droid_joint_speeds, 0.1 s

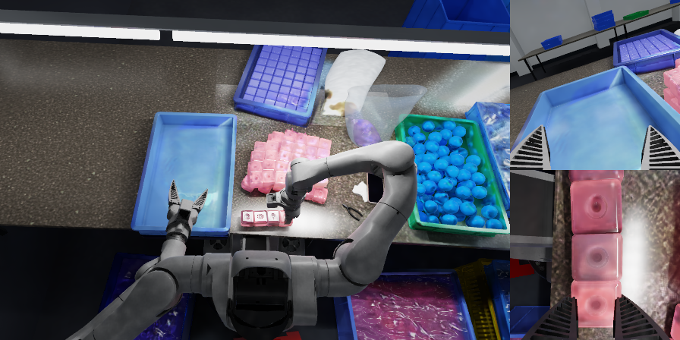R joints 24 -37 -128 -132 81 -60 2, 322 -124 53, 0 0 -100, 100 4 0, 45. L joints 168 45 -24 -164 -27 19 34, 368 262 222, 93 0 -36, -12 -95 -30, 119. Camera -124 24 1289, 47 -1 -88, 2 -100 2

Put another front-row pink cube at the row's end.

[0.02, 0.05, -0.02, 0.03, 0.03, 0.03, -0.01, 0.47, 0.00, 0.00, 0.00, 0.00, 0.00, 0.00, 0.00, 0.01]
